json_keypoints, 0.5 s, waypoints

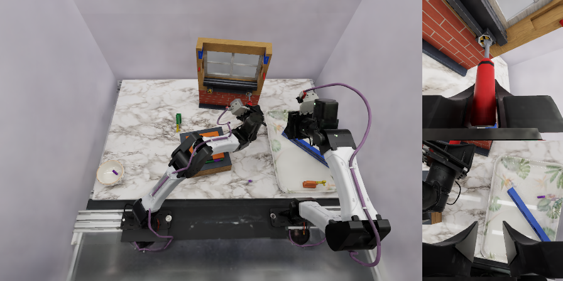R 286 -278 236, 73 15 -66, 20 -98 -1, 42. L 474 -176 130, 99 -12 -10, 2 -58 82, 19. Camera -167 47 949, 50 -1 -87, -2 -100 0
{"right": {"points": [198.5, -296.4, 315.1, 280.3, -247.7, 235.7, 292.5, -308.9, 235.4]}, "left": {"points": [355.1, -161.7, 142.6, 474.0, -187.0, 146.3, 473.4, -164.4, 114.4]}}

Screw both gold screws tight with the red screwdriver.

{"right": {"points": [198.5, -296.3, 315.3, 280.3, -247.7, 235.9, 292.5, -308.7, 235.6]}, "left": {"points": [347.7, -162.2, 144.9, 466.6, -181.2, 141.1, 465.9, -171.2, 123.8]}}
